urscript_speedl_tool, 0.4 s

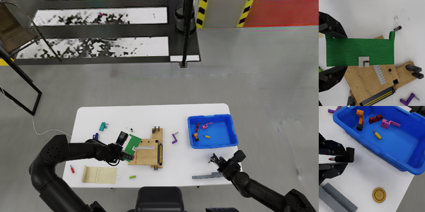R 323 1265 310, -11 89 44, 61 41 -68, 15. L -233 1232 335, 17 96 22, 91 -7 -42, 67. Camera 1339, -2 87 49, 100 2 0

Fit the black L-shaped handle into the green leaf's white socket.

speedl(in_tool([-0.072, -0.045, -0.031, 0.68, 0.46, -0.73]), a=5) # right
rq_move(255) # right
speedl(in_tool([0.033, 0.261, -0.102, -0.08, -0.07, 0.92]), a=5) # left
rq_move(191) # left
